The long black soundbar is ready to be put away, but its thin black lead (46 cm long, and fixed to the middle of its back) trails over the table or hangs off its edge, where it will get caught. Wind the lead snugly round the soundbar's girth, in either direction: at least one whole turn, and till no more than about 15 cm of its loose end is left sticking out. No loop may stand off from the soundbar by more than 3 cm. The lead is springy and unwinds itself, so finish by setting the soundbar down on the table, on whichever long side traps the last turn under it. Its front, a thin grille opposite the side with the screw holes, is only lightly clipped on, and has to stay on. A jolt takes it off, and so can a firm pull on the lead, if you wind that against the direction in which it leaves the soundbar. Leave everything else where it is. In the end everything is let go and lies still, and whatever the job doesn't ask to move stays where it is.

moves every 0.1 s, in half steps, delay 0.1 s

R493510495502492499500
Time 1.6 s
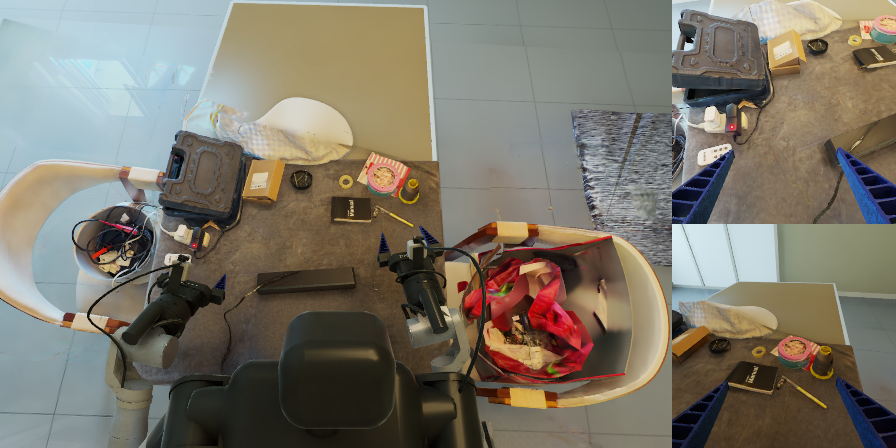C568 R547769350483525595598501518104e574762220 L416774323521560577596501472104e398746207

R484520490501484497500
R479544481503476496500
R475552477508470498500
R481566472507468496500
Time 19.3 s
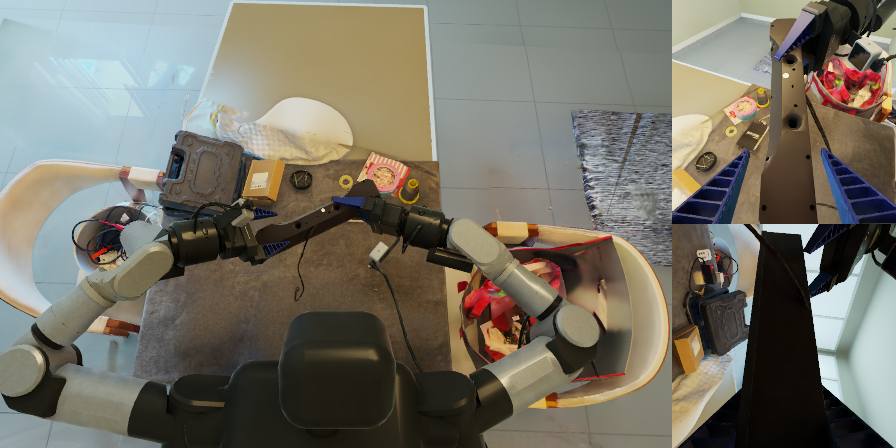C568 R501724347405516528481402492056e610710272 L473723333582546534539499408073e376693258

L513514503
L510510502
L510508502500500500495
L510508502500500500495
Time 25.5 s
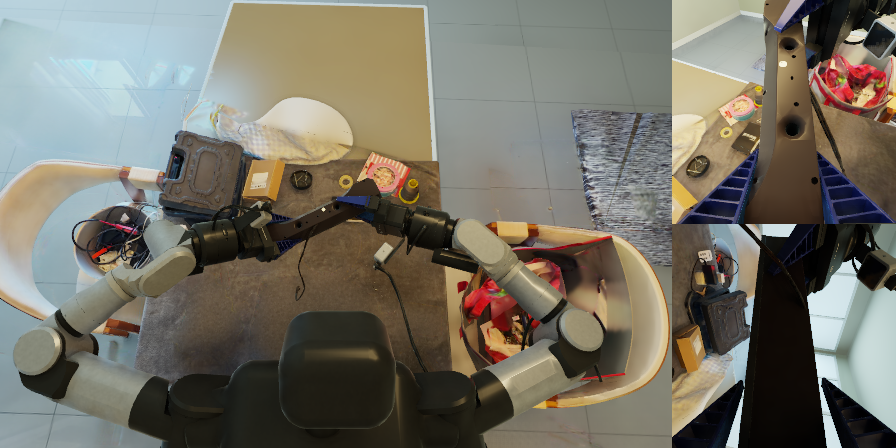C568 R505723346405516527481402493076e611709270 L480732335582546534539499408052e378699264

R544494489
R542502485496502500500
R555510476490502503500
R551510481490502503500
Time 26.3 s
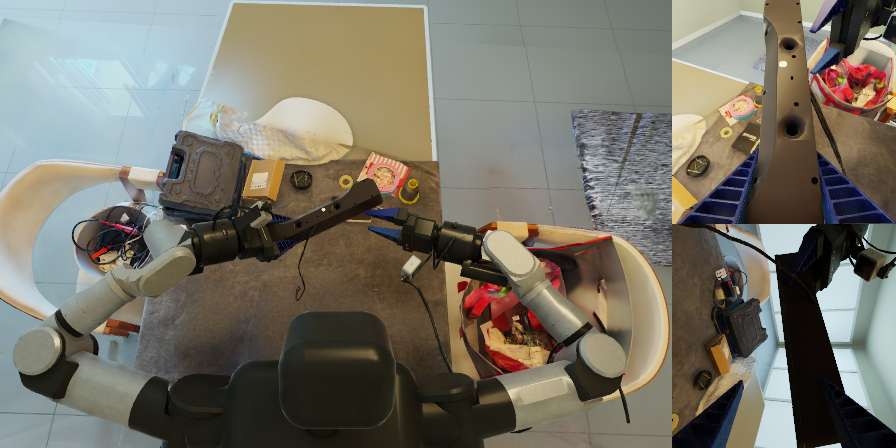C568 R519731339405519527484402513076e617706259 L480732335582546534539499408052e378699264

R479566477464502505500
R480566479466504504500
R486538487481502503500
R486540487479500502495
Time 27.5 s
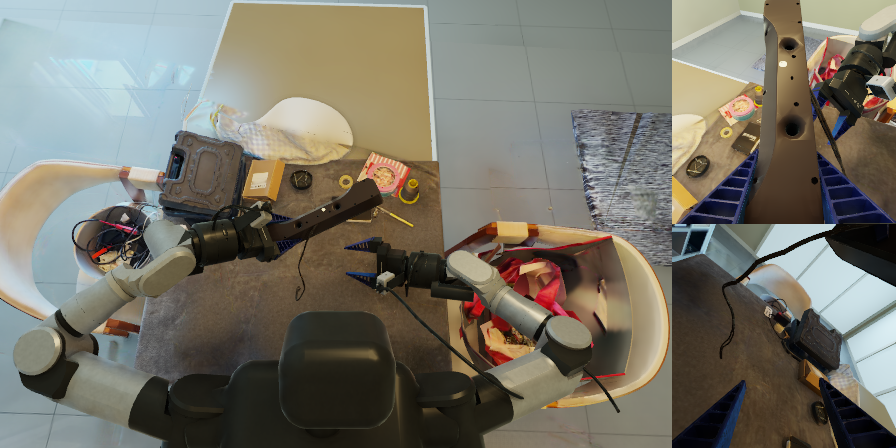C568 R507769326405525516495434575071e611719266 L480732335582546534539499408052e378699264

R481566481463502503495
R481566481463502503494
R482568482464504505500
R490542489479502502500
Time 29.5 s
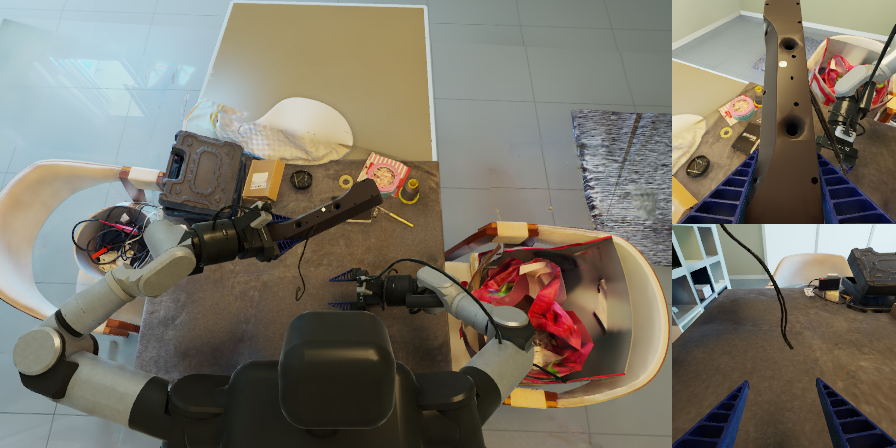C568 R496805315403524504504499600066e594739274 L480732335582546534539499408052e378699264

hold
hold
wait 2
R473504505500500500490
R447508507499500498490
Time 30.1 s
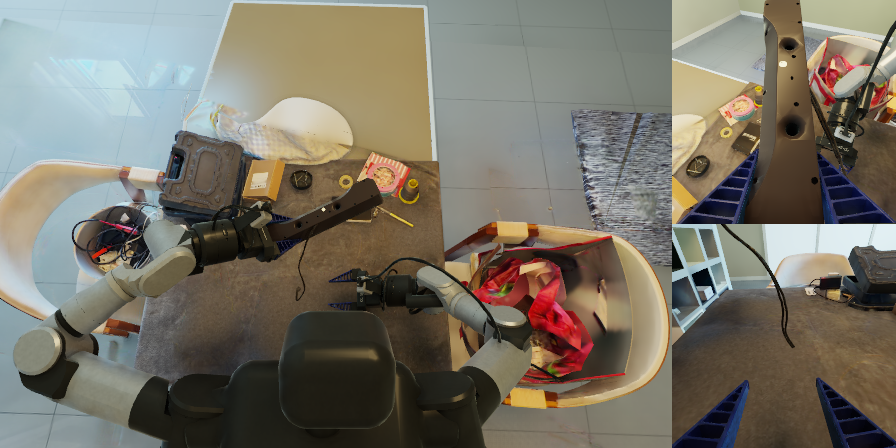C568 R495806315403524504504500600064e593740274 L480732335582546534539499408052e378699264

R432510508499500498484
R435512509502500499489
R443512507502500499494
R469508505
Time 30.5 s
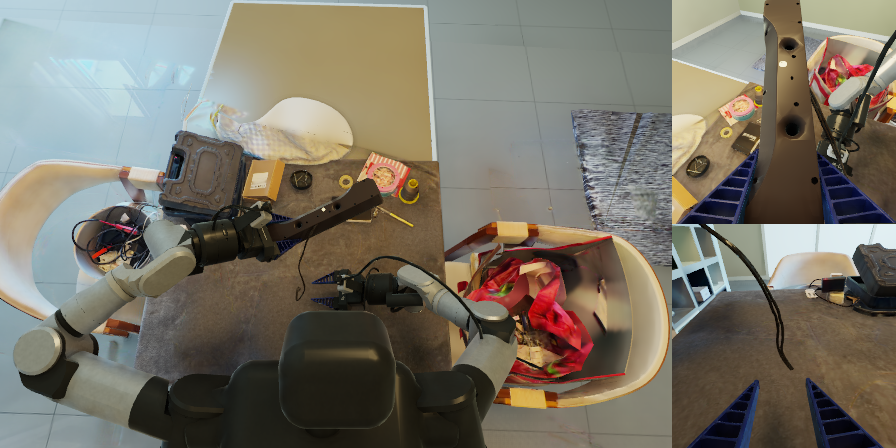C568 R482808317403524504504500600046e586744277 L480732335582546534539499408052e378699264

R475508504500500500487
R472510503500500500487
R471508501500500500493
R479508502
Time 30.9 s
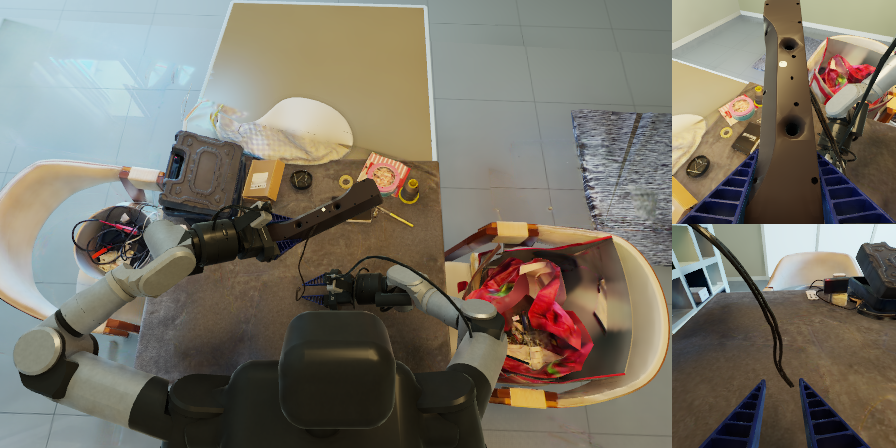C568 R476810317403524504504500600034e581746279 L480732335582546534539499408052e378699264

R483506502
R486506503499500498493
R488506502499500498493
R487504500
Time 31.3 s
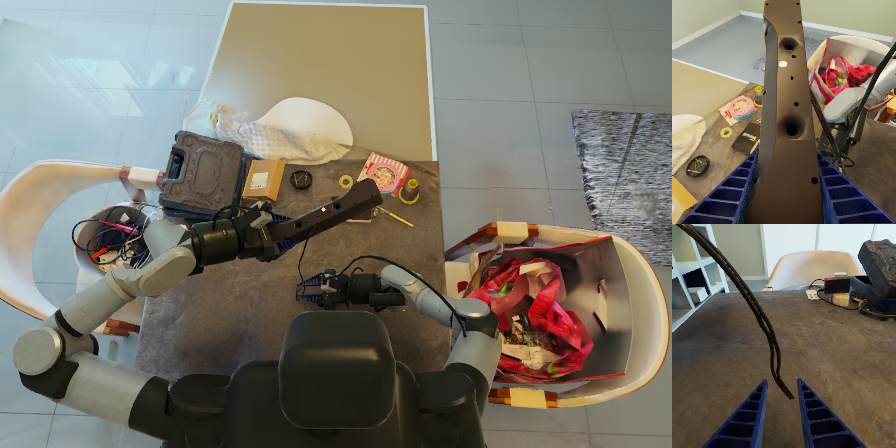C568 R473811318403524504504500600029e578747280 L480732335582546534539499408052e378699264

R487504500
R489504501
R496504500502500499474
R500502500502500499473
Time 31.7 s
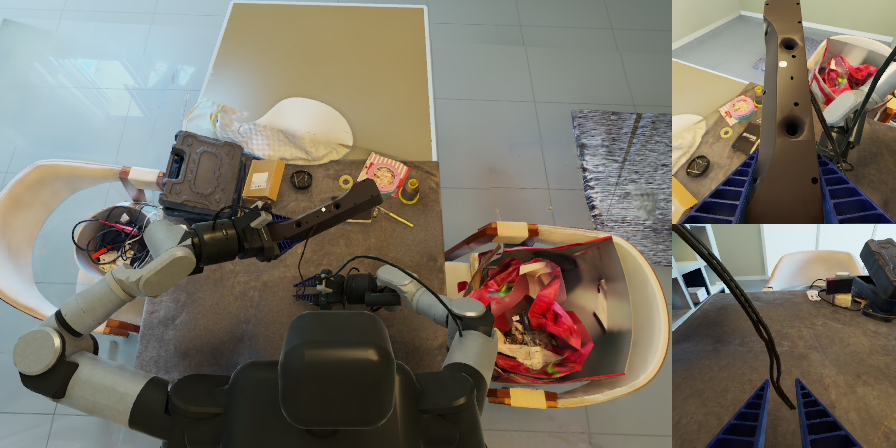C568 R470811318403525504504500600020e576748280 L480732335582546534539499408052e378699264

R500502500500500500487
hold
hold
hold
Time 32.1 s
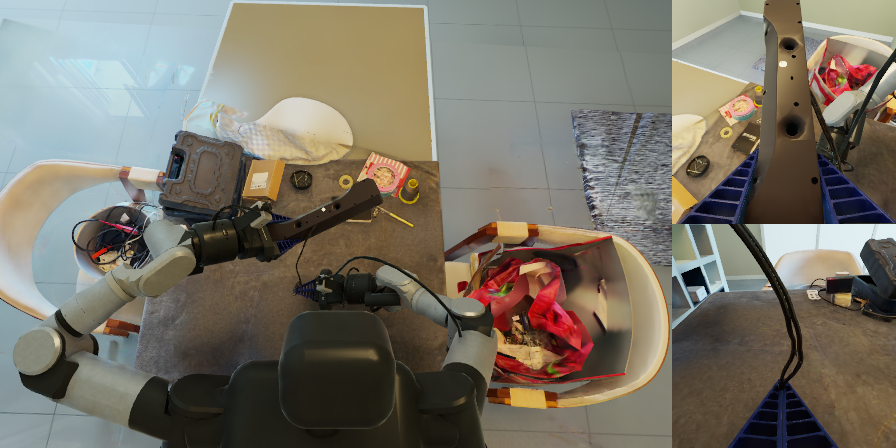C568 R470812318403525504504500600003e576748280 L480732335582546534539499408052e378699264

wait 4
R504498512 L498506492
R509496522 L497510486500502500490
R510492533501502497498 L495516482
R509492531 L494514483497502499490
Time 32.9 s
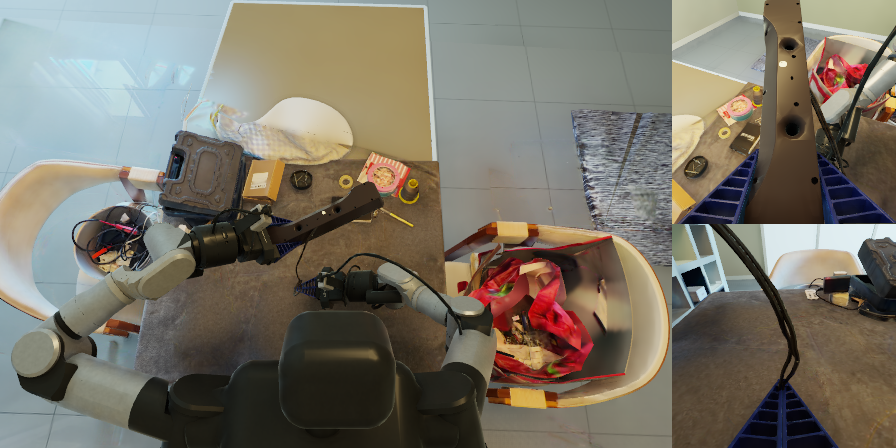C568 R471811320403525504504500600003e575747281 L480733334583546533538499407052e377699263

R510492528 L494514483
R512492528501502497498 L494516483496502502490
R512490528 L494516480
R514490527 L494516480
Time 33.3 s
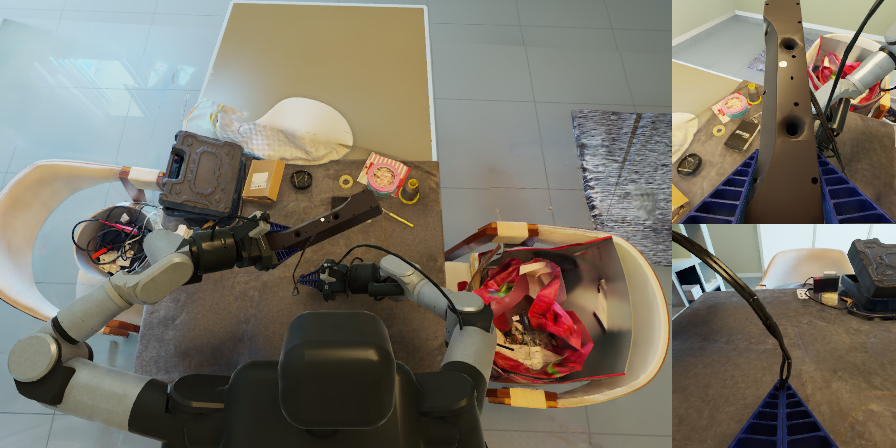C568 R473810326404526505505500600003e575745283 L479735330583546531536498407052e376699261

R515490528502502499498 L495516482497502499490
R513488529501504497498 L495516482
R513488529 L494518480496502500490
R507492519 L495512487
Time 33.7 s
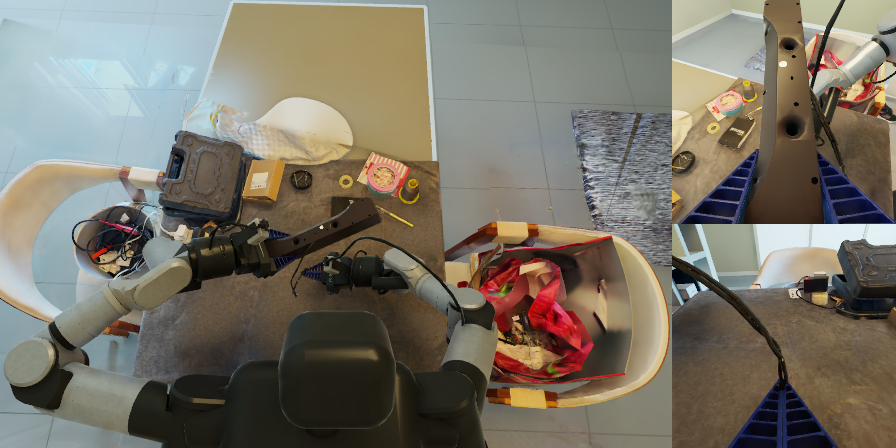C568 R476808331404527506506499600003e575743285 L479738327584546530535496406052e375698258

R509492518 L495512487
R511488521500502500498 L495516482
R516486526 L495520478498502501490
R516486526501502497498 L493518479496504502490
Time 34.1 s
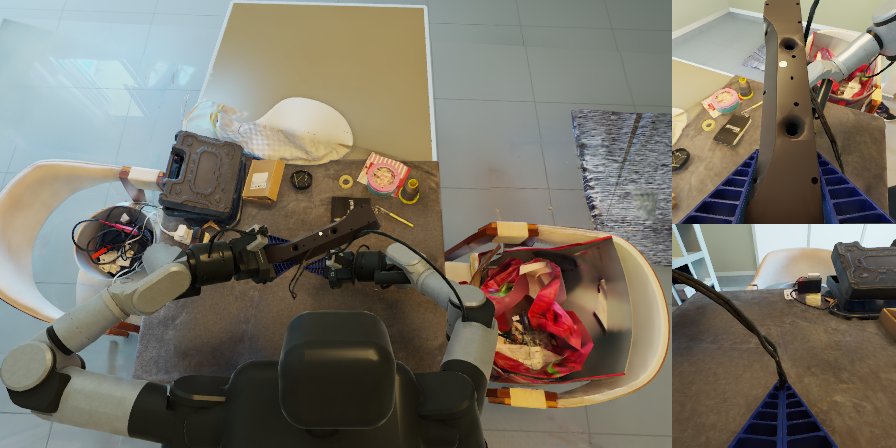C568 R478806334404528507507499600003e575742287 L478740324584546529534496406052e375697256

R516486528 L493518479
R515486524501502497498 L493518479
R517488525 L495518478497502499490
R515486524502502499498 L495518478497504499490
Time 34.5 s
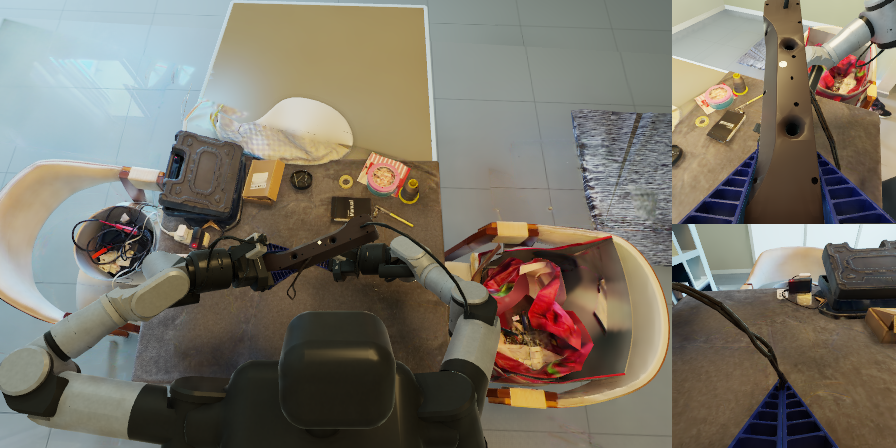C568 R481804339405529508508499600003e576739288 L477743320584547527533495406052e374697254

R515486524501504497498 L495520478
R516484523 L494522476496504502490
R516484523 L494522476
R516486523501502497498 L494520476498504501490
